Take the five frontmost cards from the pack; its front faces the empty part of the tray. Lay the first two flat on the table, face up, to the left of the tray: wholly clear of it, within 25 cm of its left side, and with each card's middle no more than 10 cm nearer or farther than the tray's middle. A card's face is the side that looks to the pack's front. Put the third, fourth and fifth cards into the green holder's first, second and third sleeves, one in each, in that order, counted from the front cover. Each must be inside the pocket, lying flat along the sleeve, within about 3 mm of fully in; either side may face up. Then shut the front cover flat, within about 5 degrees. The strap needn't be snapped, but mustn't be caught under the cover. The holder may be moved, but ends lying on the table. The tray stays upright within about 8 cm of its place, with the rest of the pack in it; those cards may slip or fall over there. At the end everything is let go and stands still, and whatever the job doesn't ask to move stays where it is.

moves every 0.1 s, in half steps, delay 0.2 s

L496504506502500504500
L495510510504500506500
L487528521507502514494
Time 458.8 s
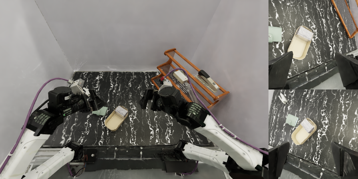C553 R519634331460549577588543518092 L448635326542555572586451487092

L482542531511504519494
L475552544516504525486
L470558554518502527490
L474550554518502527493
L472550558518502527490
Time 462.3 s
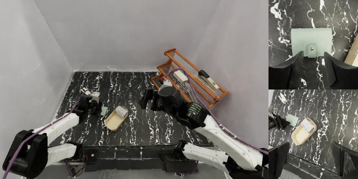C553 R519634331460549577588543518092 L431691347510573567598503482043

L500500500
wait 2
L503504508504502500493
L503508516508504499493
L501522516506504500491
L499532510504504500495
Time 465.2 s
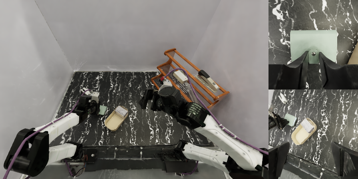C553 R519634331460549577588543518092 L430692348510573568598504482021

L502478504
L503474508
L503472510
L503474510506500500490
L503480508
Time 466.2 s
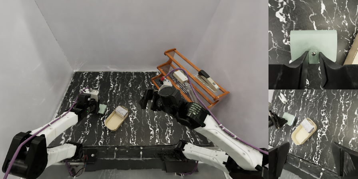C553 R519634331460549577588543518092 L430688348510573568598504482021

hold
L507502510498512500490
L513502517496524502490
R500498500 L519504537492540505490
L524508550488550505490
R498496500 L522510559486554505490
R498494498502498502500 L526512556488556503490
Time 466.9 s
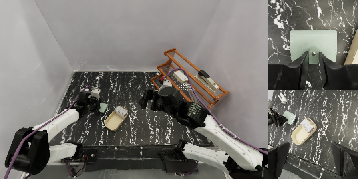C553 R519634331460549577588543518092 L432687352515574565596505472021

R490494503500496506500 L528512550488558503490
R485494509501494508500 L529514546488558501490
R469502522499488516492 L535514540490558499490
R456510537499484520492 L538514533490556497490
R448526554496482524483 L545516519490554495490
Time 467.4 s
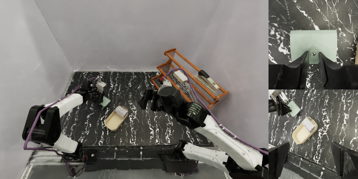C553 R518634331458550576587545519091 L435687367530578555583506445021

R440530562496478524489 L549516511490552495490
R442522558498478526492 L546518499491544493490
R444520560500478526487 L550518493491542493490
R446520560500478526487 L549518489491540493490
R448526566500480524491 L556516492493540490490
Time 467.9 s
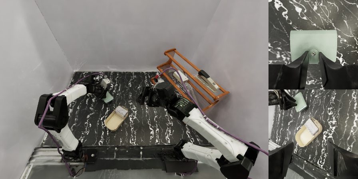C553 R512644341449552569582554519072 L440687375543578545566506425021

R459516549501484518500 L549516487493532490490
R461518547499484518487 L553516482491532491490
R461520549499486518487 L555516480491534491490
R460532563495486520491 L563516484493538488490
R467526550497488516500 L553516480493532488490
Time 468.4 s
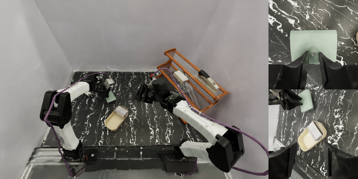C553 R506654351440552561575562520053 L446687377551578537553506415021

R467522550495488516487 L554518476491532489490
R464512553497488520487 L554516476491532489490
R458518565495488520490 L563516482493536488490
R464506557497490518500 L555516478493530488490
R462504559497490520487 L546518477493526488490
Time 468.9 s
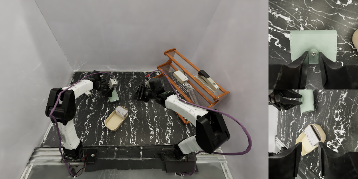C553 R502667359435556552572567517036 L453688378558576530539507408021

R460500561498488522487 L539520477491524489490
R457510573494488523491 L537520483493524488490
R466508559495490518500 L535518484493520488490
R468512554493490517488 L531524478491514491490
R466508555495490516488 L529526478489510491490
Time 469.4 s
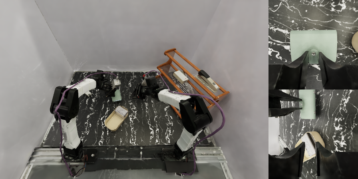C553 R496678369430557543567573513023 L459689380562574525528508404021

R462510565495492516491 L527530480489508493490
R472514556495494514500 L525532482489506493490
R477512544495494512500 L523532482491506493490
R479500540499494512500 L519530483491506493490
R479490542501494512500 L517534481491506493490
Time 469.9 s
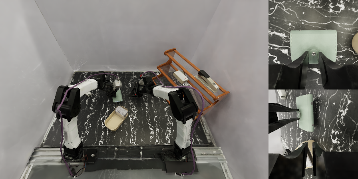C553 R492688378426558535564577508011 L461692379563574522525508404021

R482492535501494510500 L516538477487504493490
R486494529499496510500 L516538473487504493490
R490494523499496508500 L514538471487504493490
R489494521499496508489 L514540469487506493490
R489492521499496508489 L514540469485506493490
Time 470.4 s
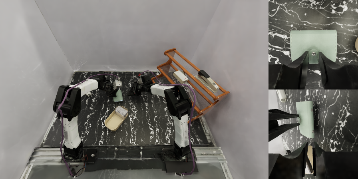C553 R489691383424556533561578508011 L461692381563574524525509404021

R490492523499498508500 L514542469485506493490
R491494521496498506500 L514542467485506493490
R493492517498498506500 L514538467485504493490
R495488510498498506500 L514534467485504493490
R498486506 L514530469485504493490
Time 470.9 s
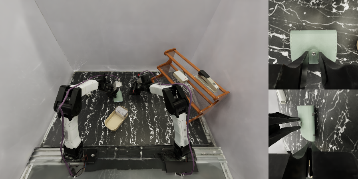C553 R488692386423555532560579508000 L461694381563574523525509404021

R498486506 L514530469487506493490
R498486506 L514530469487506493490
R498486506 L514530469485506493490
R498488506 L512528471488504495490
R498490506 L511516479492504495490
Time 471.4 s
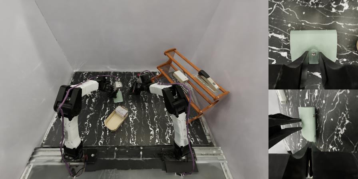C553 R487692386422555531560580508000 L461696380564574522525508403021

R498496502 L507506483494502496490
L505506486494502498490
R500504498 L503506486494500500490
R500504498 L503506488
L501506488
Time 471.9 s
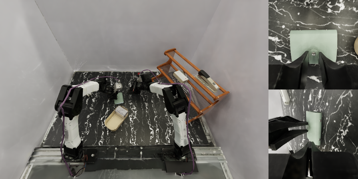C553 R487691387421553531558581508000 L462698378566572520524505403021

L501504488
L501504488
L501504490
L501504492
L501502492
L501502492
L501504492
L501504492
L501502492
L501502492
L499502492
L500504494
L500502494
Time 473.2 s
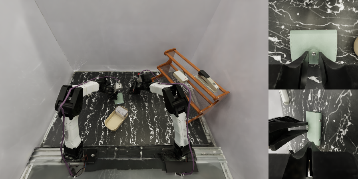C553 R487691387421553531558581508000 L462698378566572520524504403021

L500502494
L500502494
L500502494
L500502494
L498502494
R488504501 L498502494
R474506502502502500500 L498502496
R452514501 L498502496
R432520499 L498502496
R420518498506500502500 L498502496
R422512501508498503500 L498502496
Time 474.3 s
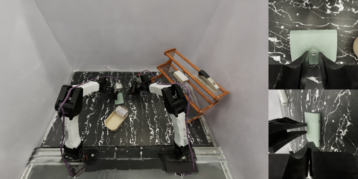C553 R485693386422555531559581506000 L463698378566572519524504403021

R447500510510500505500 L498502496
R463498517510502505500 L498502496
R471502514510502505500 L498502496
R475508512510500503500 L498502496
R476514506508500503500 L498502496
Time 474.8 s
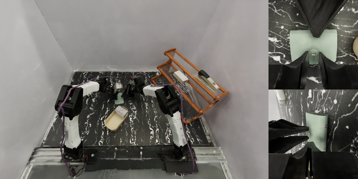C553 R475698385422555529559580506000 L463698378566572519524504403021

R480506505508498503500 L498502496
R484502507508500503500 L498502496
R488504505508500503500 L498502496
R488506505506500504500 L498502496
R490512501506500504500 L498502496
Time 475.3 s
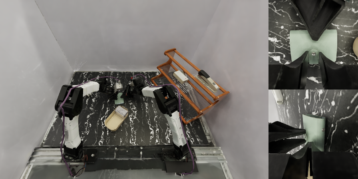C553 R474701384422555529559580507000 L463698378566572519524504403021

R492520497 L498502496
R494520496 L498502496
R496518494 L498502496
R495516492 L498502496
R495514492 L498502496
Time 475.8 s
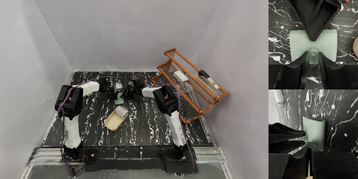C553 R473702385421553531558581508000 L463698378566572519524504403021

R495514492 L498502496
R495514492 L498502496
R495514492 L498502496
R495514492 L498502496
R497514492 L498502496
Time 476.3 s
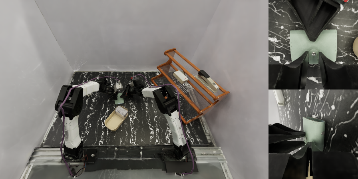C553 R473702386421552531557581509000 L463698378566572519524504403021

R497514492 L498502496
R497514492 L498502496
R497512490496498496500 L498502496
R499512492496498496500 L498502496
R499512492496498496500 L498502496
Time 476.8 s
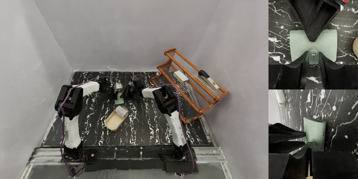C553 R473702386420551532556582510000 L463698378566572519524504403021

R499512492496498496500 L498502496
R499512492496498496500 L498496496
R499512492496498496500 L498490494
R499512492496498496500 L496484498
R499512492 L492478501
R499512492 L492470503
R502510494 L494464504
R502512496 L496464506
R506512500 L497464512
R508512503 L499464516504496496490
R508512503 L499464518506496496490
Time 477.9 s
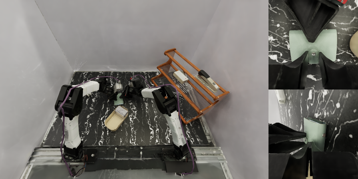C553 R471702384420551530556582510000 L462698376565574516523502403021

R508510505 L501464518506496496490
R508510505 L501464518506496496490
R510510505 L501466518506496496490
R511510507500504496500 L501466520508498495490
R513512509500506496500 L504468522510498495490
R513512509500506496500 L504470522510498495490
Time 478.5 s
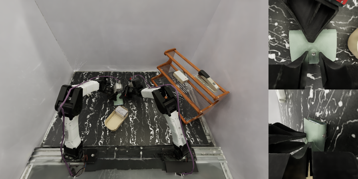C553 R471701383419551529556582511000 L461698375564575515523500403021

R513514509500506496500 L504472524512498493490
R513514509500506494500 L504474524512498495490
R513514511500506494500 L504476524512500495490
R515514511500508494500 L506478524512500495490
R515514511500508494500 L504484524512500495490
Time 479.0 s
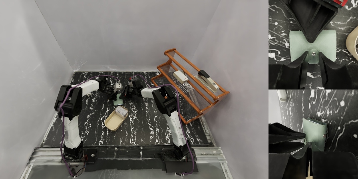C553 R470701383419551528555583511000 L461696375564575514524498403021

R515514511500508494500 L503494520510502497490
R515514509500508494500 L503502518510502497490
R515514509500508494500 L505502518510502497490
R515514509500508494500 L505502516510502497490
R515514509500508494500 L505502516508502497490
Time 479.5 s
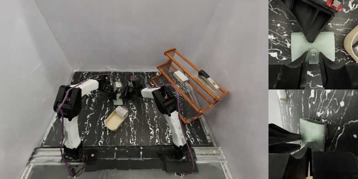C553 R470701383419551528555583511000 L462694375565574515524499403021

R515514509500508494500 L505502516508502499490
R515514509500508494500 L503502516508502499490
R513514509500508494500 L501502516508502499490
R513514509500506494500 L501502516508502499490
R515514509500508494500 L501502514508502499490
R515514509500508494500 L503502514508502499490
R515514509500508494500 L503502514508502499490
R515514509500508494500 L503502514508502499490
R513514509500508494500 L501502514508500499490
R515514509500508494500 L501502514508500499490
R515514509500506494500 L501502514506500500490
R515514509500506494500 L503502512506500500490
R513514509500506494500 L503502512506502500490
R515514509500506494500 L501504512506500500490
R513516509500506494500 L501504512506500500490
R513514509500506494500 L501504512506500500490
R513516507500506494500 L501504510
R515516507498506494500 L501504510
R515516507498506494500 L501504510
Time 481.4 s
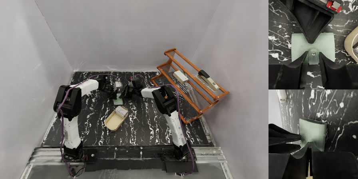C553 R471701384419551529555582511000 L462693376566574516524499403021

R512516505498506496500 L501504510
R512516505498506496500 L492506507506502502490
R512516505498506496500 L484508503506502502490
R512516505498506494500 L474508500
R514516505498506496500 L464508495
R514516503498506496500 L457504491
R512516503498504496500 L449500490501500508490
R514516501496504494500 L445500488499498512514
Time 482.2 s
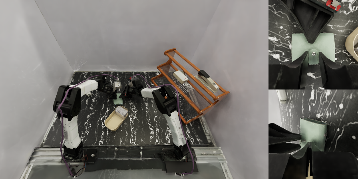C553 R471701384419551530556582511000 L462693376569570516523500403021

R514516501496504494500 L441500488499496514512
R514510497496504494500 L445502486497496516510
R516502497494504494500 L450506475491494517500
R516488495494502494500 L440510472491496519500
R516474495494502494500 L428512469491496519500
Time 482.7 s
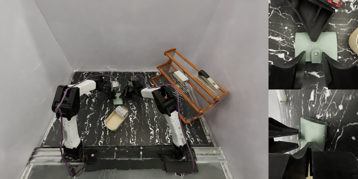C553 R470701385419551530556582511000 L460692378572567518520504402033

R514462497496502496500 L407518466489494519500
R514452499 L391522465487492519500
R512450501500502498500 L399522465479486517500
R510450503504500498500 L417524458467482516500
R518446503511498491514 L450526441449474510500
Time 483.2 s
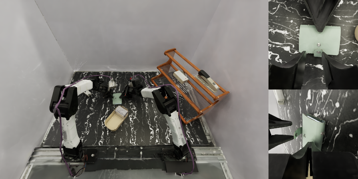C553 R471702384421553530558581508000 L452692381573565522521510403033

R526444500517496485506 L468524438436468504500
R538432497526494476506 L473528436426462501500
R550428495534492468500 L471534436420458500500
R546400495542488469505 L471544430414456498495
R534358506552486476505 L473552426407456494495
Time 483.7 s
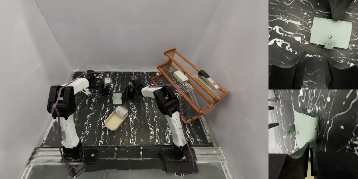C553 R477704382429563530568573509003 L447689386571564529532507405033

R519360515547488489506 L476550419418466498500
R509358515548488493500 L479546423418466498500
R507362514547488491500 L479542423418464496500
R504366502549486487500 L479540431413460494500
R500360496551484484500 L477542431411458494500
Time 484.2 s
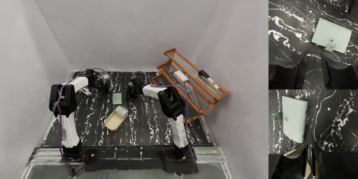C553 R485699379444575535583552522009 L446689388571564529547487412028

R491360491553484484500 L479544433409458492500
R487366489553484484500 L481542431409458492500
R483380481549484483505 L483542431409458492500
R480390475547486481505 L483540431409458492500
R476396470545486481505 L485540433409458490500
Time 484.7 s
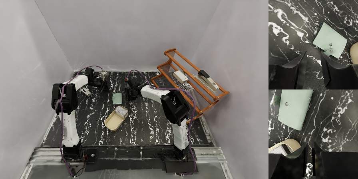C553 R487692371457580541588527539010 L445689391572563528559465427028

R476398466543486481500 L485540435409458490500
R473398464541486481500 L486540437409460490500
R474398466539488481500 L488540437409460490500
R472398466537488481500 L490540439411462490495
R470396466535488484500 L494542438411462490495
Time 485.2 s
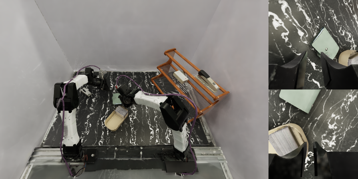C553 R484690358473584547584497554015 L445690393574562527566445449028

R462392469533486486506 L502544438411462490495
R456396471531486486506 L508546437411462490500
R454410475527488488505 L508546439413462492500
R454428479523488486500 L510548441415462492500
R457450489519490489500 L508552439421468495500
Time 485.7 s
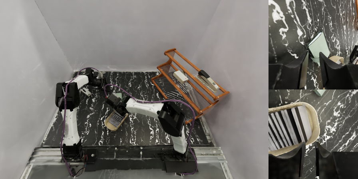C553 R480684345488583554571469563020 L447692394575561524566429475022

R458456497516492493500 L507556433426474497500
R457458509514494499500 L501558430434482501500
R457456515514496503500 L497560426440488502500
R457454519513496507500 L495558428444492506500
R459452519511498513500 L495556428446494506500
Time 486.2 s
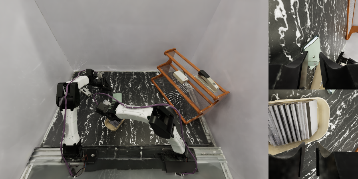C553 R475686339500582558555452568021 L448692395577559525562422495022

R459452519511498515500 L495556428448494508500
R457452519511500515500 L493554428448494508500
R453454519511500515500 L493548430450494507500
R451456517511498515500 L494538436454494507500
R459454515509500519500 L494528444462496507500
